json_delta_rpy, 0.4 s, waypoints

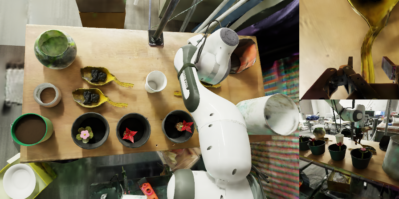R 729 -145 35, 1 0 -100, -95 30 -1, 50. Camera 444 211 842, 16 -21 -97, -2 -98 21

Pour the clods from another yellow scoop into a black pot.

{"arm": {"position": {"x": -0.9, "y": 0.3, "z": 0.1}, "rotation": {"roll": 0.1, "pitch": 0.5, "yaw": 0.0}, "grip": 0.07}}
